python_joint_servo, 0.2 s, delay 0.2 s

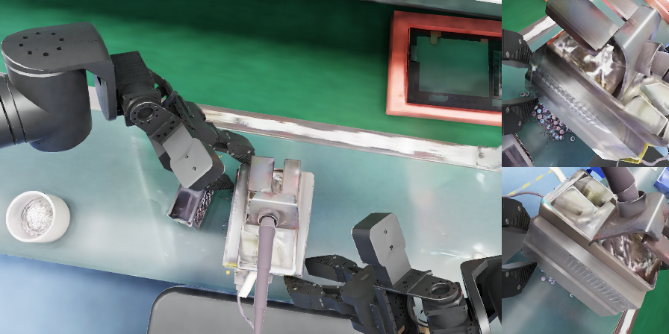R joints -77 -73 88 -152 -129 32 -38, 215 -33 166, 9 59 -81, 64 -65 -40, 38. L joints 60 123 50 -116 27 -6 -49, 357 89 166, -7 -51 -86, -69 65 -33, 39. Camera 203 43 924, 21 3 -98, 16 -99 0
right.servo_j([-1.336, -1.270, 1.539, -2.660, -2.260, 0.562, -0.662])
right.gripper.move(0.038)
left.servo_j([1.053, 2.152, 0.872, -2.031, 0.479, -0.100, -0.862])
left.gripper.move(0.039)

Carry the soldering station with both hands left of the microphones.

right.servo_j([-1.255, -0.970, 1.455, -2.608, -2.310, 0.404, -0.891])
right.gripper.move(0.035)
left.servo_j([1.006, 1.979, 0.834, -2.019, 0.429, -0.276, -0.987])
left.gripper.move(0.034)
